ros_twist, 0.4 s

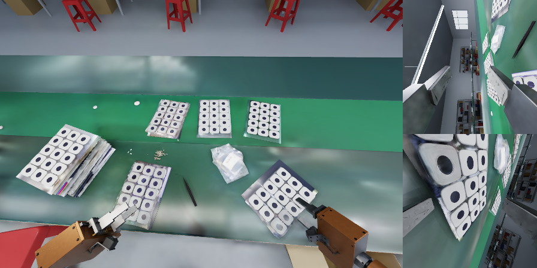R 603 -471 53, 68 37 -64, 56 30 77, 84. L 583 42 185, 67 -74 -2, -1 1 -100, 45. Base. Camera 559 -169 626, 50 5 -86, 4 -100 -4

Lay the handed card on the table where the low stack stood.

right_twist: {linear: {x: -0.132, y: -0.073, z: 0.114}, angular: {x: 0.00, y: 0.01, z: 0.00}}
right_gripper: {position: 0.084}
left_twist: {linear: {x: 0.000, y: -0.001, z: 0.000}, angular: {x: 0.00, y: 0.00, z: 0.00}}
left_gripper: {position: 0.045}
cmd_vel: {linear: {x: 0.000, y: 0.000}, angular: {z: -0.009}}
